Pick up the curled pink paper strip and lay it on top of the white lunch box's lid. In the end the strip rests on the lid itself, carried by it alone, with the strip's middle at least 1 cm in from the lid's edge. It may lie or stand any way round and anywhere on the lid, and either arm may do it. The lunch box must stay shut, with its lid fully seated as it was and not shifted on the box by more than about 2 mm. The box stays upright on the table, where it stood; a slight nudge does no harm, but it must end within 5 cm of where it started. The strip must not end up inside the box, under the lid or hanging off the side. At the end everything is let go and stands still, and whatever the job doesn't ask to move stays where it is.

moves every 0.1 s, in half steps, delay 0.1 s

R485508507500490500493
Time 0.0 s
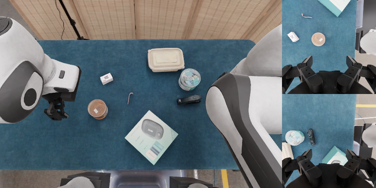C569 R560637297500600497497497400085e556549181 L437639300500600494494494400085e430550186

R469514512500480500493
R429534529500464500487
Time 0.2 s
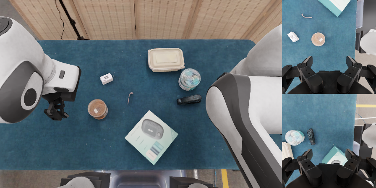C569 R560637297500600497499497400081e556549181 L437639300500600494494494400085e430550186

R394552546502454501493
R362570560499444502488
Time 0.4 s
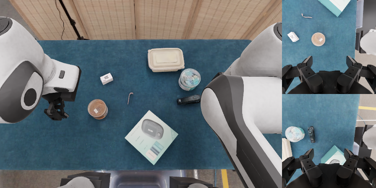C569 R556638299500600498507498400073e557549182 L437639300500600494494494400085e430550186

R345582565499438502493
R340588569497432500487
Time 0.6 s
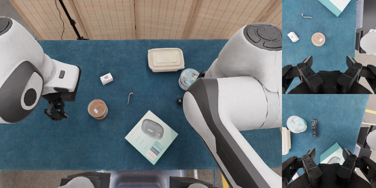C569 R546642302501600499520499402066e558547188 L437639300500600494494494400085e430550186

R337586574496428502493
R337586576496426502488
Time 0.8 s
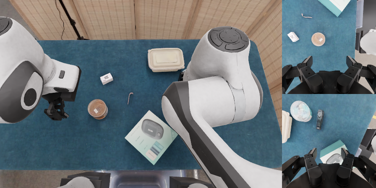C569 R534648306502600500537499407059e558544196 L437639300500600494494494400085e430550186

R335586580495424504493
R336590581496422505487
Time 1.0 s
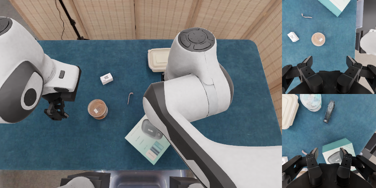C569 R523653310502600500553499415052e556543206 L437639300500600494494494400085e430550186

R339596580498422503493
R346608578496422502495
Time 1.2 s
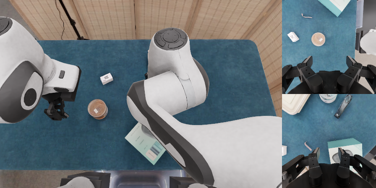C569 R514657314501600500565499424047e554542214 L437639300500600494494494400085e430550186

R353620575497424500500
R373632568498428499500
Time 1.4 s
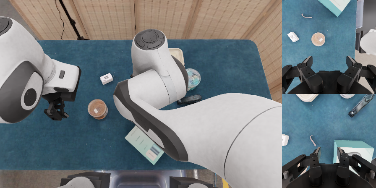C569 R500665319500600500581500442042e549544228 L437639300500600494494494400085e430550186

R389640563500432500500
R420632548500440500500
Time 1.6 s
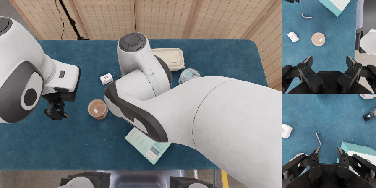C569 R491673323500600500590500457042e544547239 L437639300500600494494494400085e430550186

R443622537499446502500
R464594528499458502500
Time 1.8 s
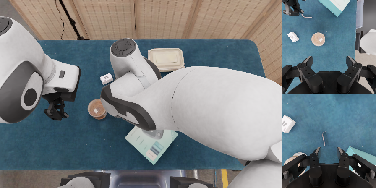C569 R486680325500600500595500468042e541550246 L437639300500600494494494400085e430550186

R477570521500468500500
R485540517502480501500
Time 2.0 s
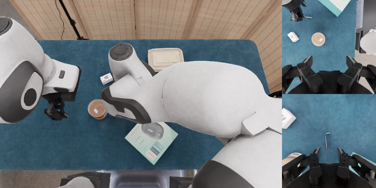C569 R484688327500600499598500478042e539554253 L437639300500600494494494400085e430550186

R489520512502488501500
R492510511502492501500
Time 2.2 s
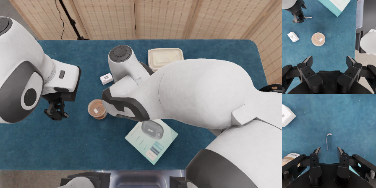C569 R483692328500600499599499484042e538556256 L437639300500600494494494400085e430550186

R493506510503494500500
R495506506503494500500
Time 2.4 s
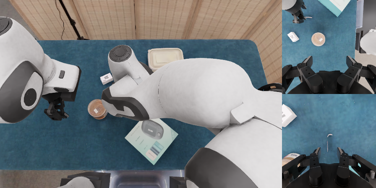C569 R483692328500600499599500485042e537556256 L437639300500600494494494400085e430550186

R495508504
R495510504
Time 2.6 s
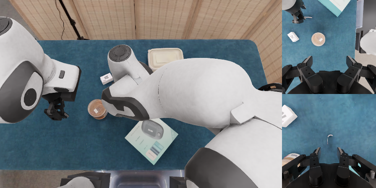C569 R482692329500600500599499486042e537556256 L437639300500600494494494400085e430550186

R496508502
R496506502
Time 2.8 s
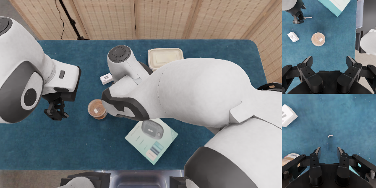C569 R482693329501600500599499487042e537556257 L437639300500600494494494400085e430550186

hold
hold
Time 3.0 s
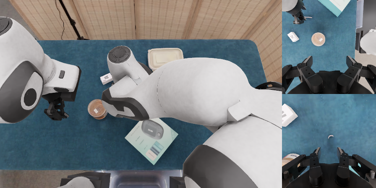C569 R482694329500600500599500487042e537557257 L437639300500600494494494400085e430550186

hold
hold
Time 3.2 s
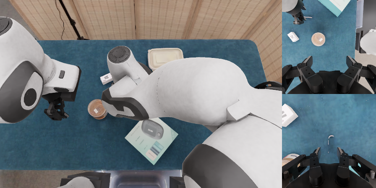C569 R482694329500600500599500488042e537557258 L437639300500600494494494400085e430550186

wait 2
R502512501
R501526506
R500548507
R500566510
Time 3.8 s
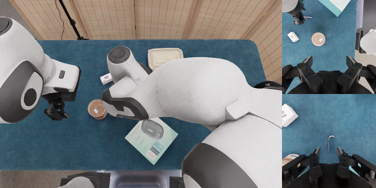C569 R481695329500600500599500488042e537557258 L437639300500600494494494400085e430550186

R502570511
R502568511500506500500
